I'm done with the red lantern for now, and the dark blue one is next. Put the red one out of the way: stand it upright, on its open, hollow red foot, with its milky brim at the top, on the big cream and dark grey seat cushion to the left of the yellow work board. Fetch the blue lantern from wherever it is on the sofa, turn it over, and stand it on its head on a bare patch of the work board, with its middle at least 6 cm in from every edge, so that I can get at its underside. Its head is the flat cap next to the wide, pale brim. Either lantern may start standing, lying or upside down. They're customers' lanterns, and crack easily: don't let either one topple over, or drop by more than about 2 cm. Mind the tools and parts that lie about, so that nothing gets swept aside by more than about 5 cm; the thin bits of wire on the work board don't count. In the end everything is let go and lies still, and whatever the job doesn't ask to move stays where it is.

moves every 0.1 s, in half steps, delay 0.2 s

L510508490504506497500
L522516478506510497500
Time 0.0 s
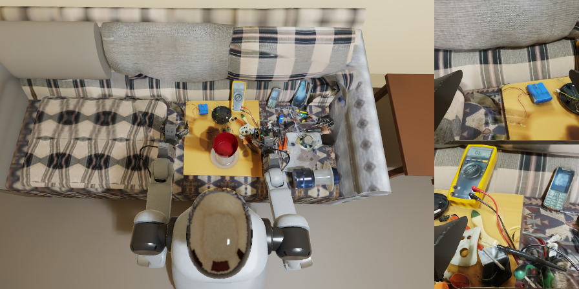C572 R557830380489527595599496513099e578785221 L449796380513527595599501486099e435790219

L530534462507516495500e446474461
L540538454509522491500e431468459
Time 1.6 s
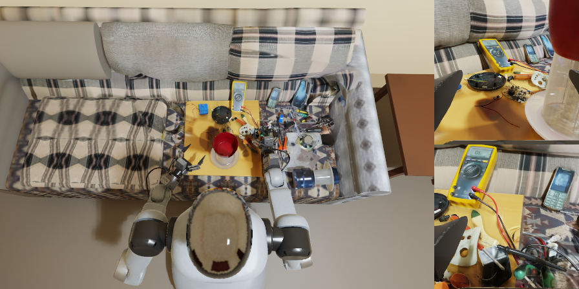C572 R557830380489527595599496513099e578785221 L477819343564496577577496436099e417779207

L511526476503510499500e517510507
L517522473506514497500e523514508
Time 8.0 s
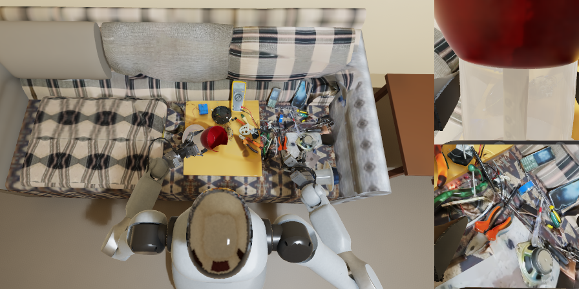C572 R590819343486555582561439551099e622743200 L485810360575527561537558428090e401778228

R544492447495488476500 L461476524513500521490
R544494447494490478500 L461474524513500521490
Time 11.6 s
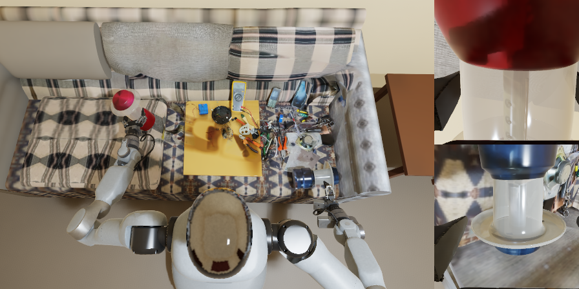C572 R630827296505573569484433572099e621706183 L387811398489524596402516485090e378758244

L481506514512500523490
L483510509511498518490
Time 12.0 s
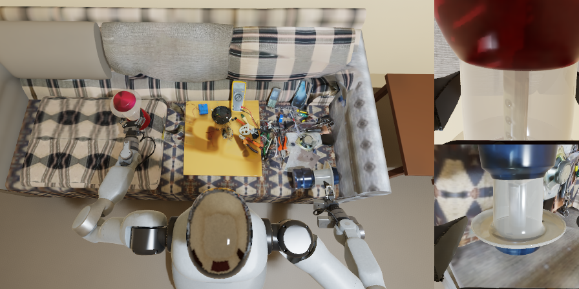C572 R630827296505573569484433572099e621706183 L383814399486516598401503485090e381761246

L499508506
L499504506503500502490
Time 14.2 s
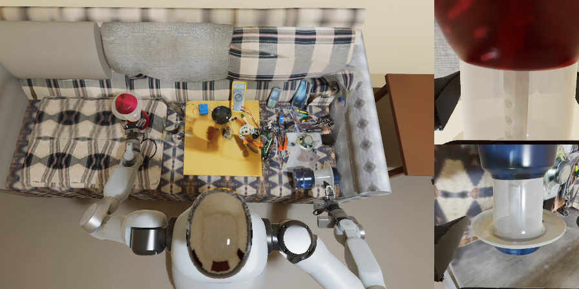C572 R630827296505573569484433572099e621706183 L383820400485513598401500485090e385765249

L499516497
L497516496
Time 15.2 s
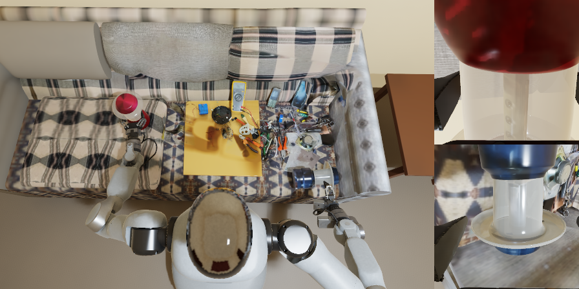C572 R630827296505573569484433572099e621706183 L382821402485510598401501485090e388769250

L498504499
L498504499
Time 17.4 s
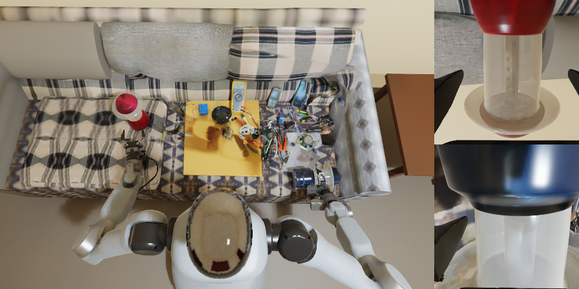C572 R631848316505572569484432572099e631726203 L386818374485510598401501485097e383761226

R501510507 L504500484e515510477
R500508504 L505504487
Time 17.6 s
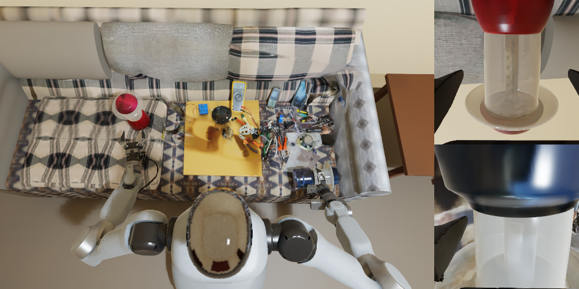C572 R631848317505572569484432572099e631727203 L387817373485510598401500485097e384761225

R500504500498500499460 L504504493
R501502498498500499460 L505504496
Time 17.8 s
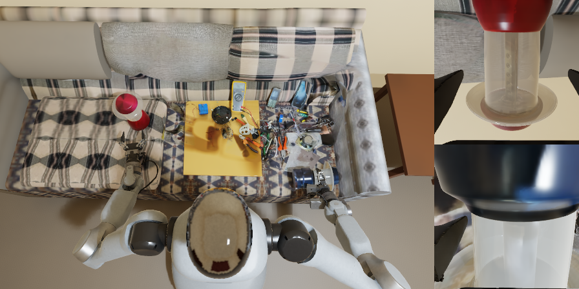C572 R631849318505572569484432572099e631728204 L387817372485510598401501485097e384762223

R500500500500500500460 L505504496
R498500499500500500460 L505504496
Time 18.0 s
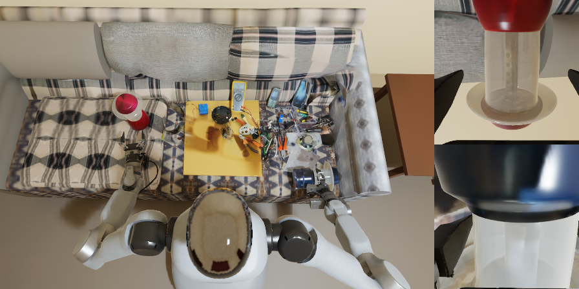C572 R631849318505573569484433572080e631728204 L387817372485510598401501485097e384762223

R498500499500500500460 L502504497
R498500499500500500460 L501504498
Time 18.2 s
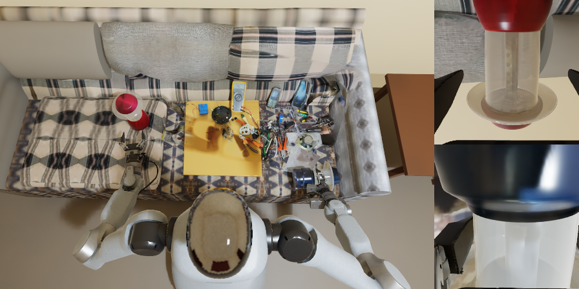C572 R631849318505573569484433572080e631728204 L387817371485510598401501485097e385762223

hold
hold
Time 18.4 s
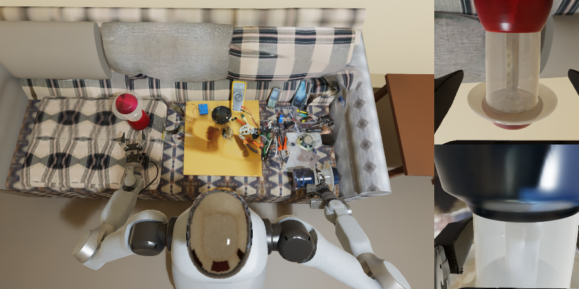C572 R631849318505572569484433572080e631727204 L387818371485510598401501485097e385762223

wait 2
R500478500
R500456500
R474440510
R446436515
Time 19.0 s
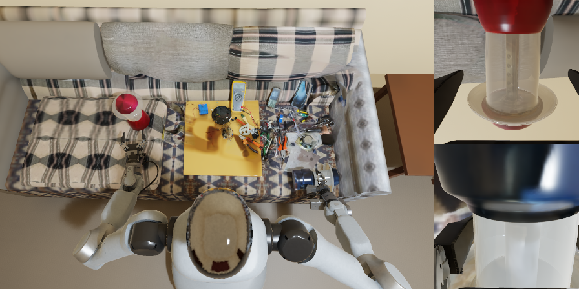C572 R631847315505574567484434573080e631725203 L387818371485510598401501485097e385762223

R422452512505498512490
R422464509506500522490
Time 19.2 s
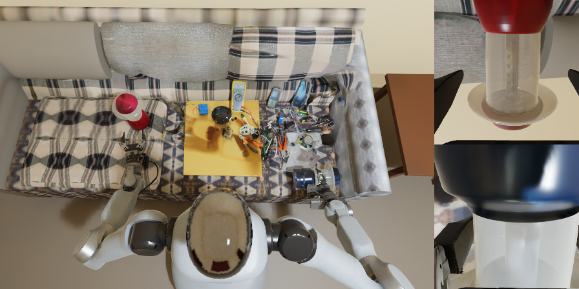C572 R627841316506573568484434573080e631722201 L387818371485510598401501485097e385762223

R431468509505502524490
R431470509504500525490
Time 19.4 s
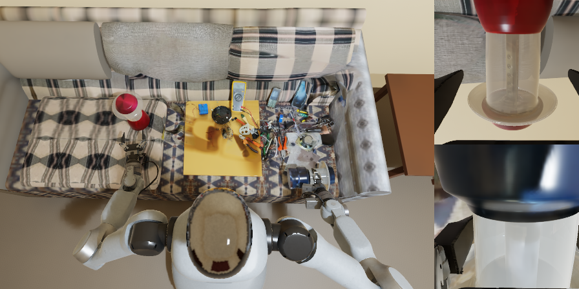C572 R618838316500573569489432572080e630722199 L387818371485510598401501485097e385762223

R427472512504500525490
R430474511505502524490
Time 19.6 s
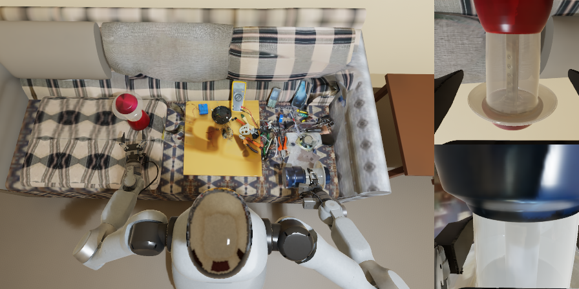C572 R611836316493572569496431572080e629722197 L387818371485510598401501485097e385762223

R454482509504500514490
R453484510503500515490
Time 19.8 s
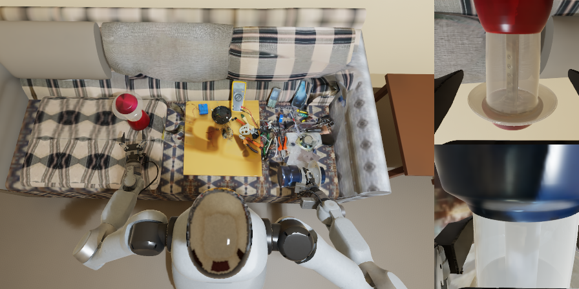C572 R604834317488571570502430572080e628722196 L387818371485510598401501485097e385762223

R440480512503502520490
R421476513504500525490
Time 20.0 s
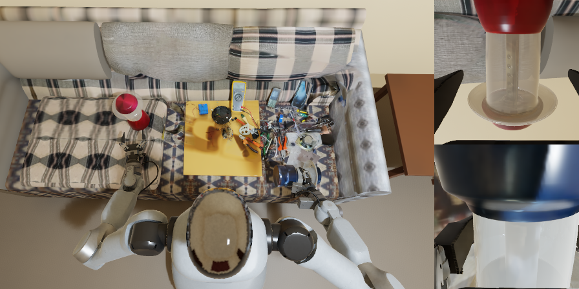C572 R600834317486570570506430571080e628723196 L387818371485510598401501485097e385762223

R448482510505500516490
R453486510503500515490
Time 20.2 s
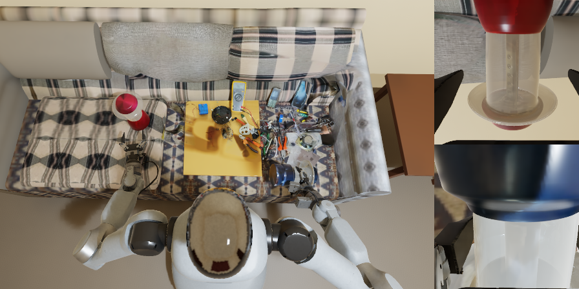C572 R592832317480568570512431571080e627725195 L387818371485510598401501485097e385762223

R438484513502502522490
R420478515502502524490
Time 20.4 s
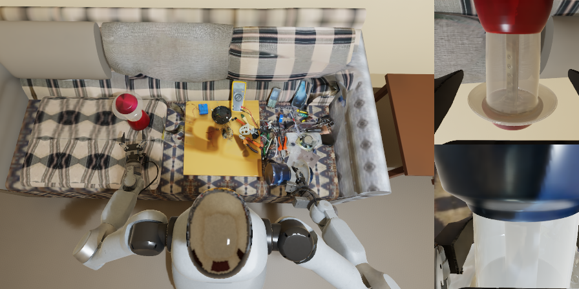C572 R587831318476567570517432571080e626726195 L387818371485510598401501485097e385762223

R450482511503500515490
R452484512503500515490
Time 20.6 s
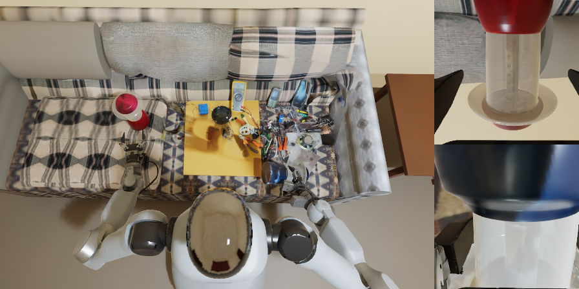C572 R581830318472565571522433571080e626728195 L387818371485510598401501485097e385762223

R439484514502502522490
R420480515501500526490
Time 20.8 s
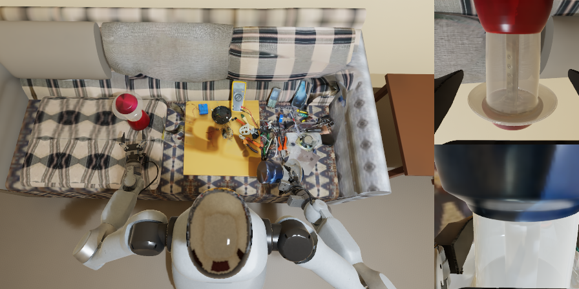C572 R577829319470564571525434571080e625730195 L387818371485510598401501485097e385762223

R449484513503498515490
R451484514503500515490
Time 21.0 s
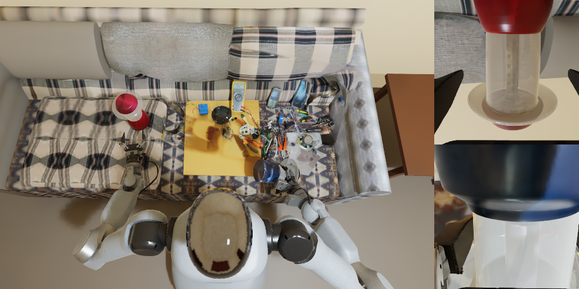C572 R569828319464561571532437571080e624732195 L387818371485510598401501485097e385762223

R437484515502502522490
R420482515501500526490
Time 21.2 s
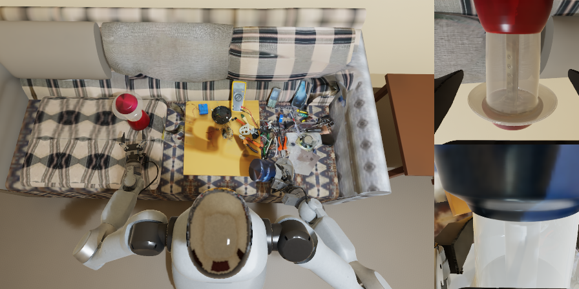C572 R566827320462559571534438570080e623735196 L387818371485510598401501485097e385762223

R449484513502500517490
R453486515502500517490
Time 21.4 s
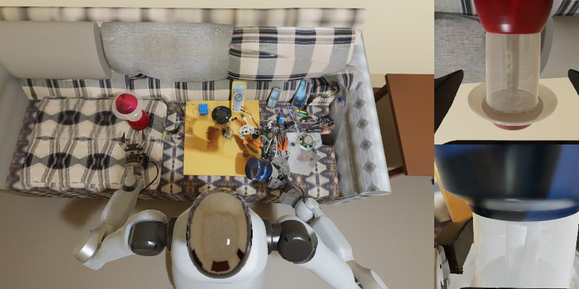C572 R558826321457556571540442571080e622738196 L387818371485510598401501485097e385762223

R438484516502500522490
R423482519501500526490
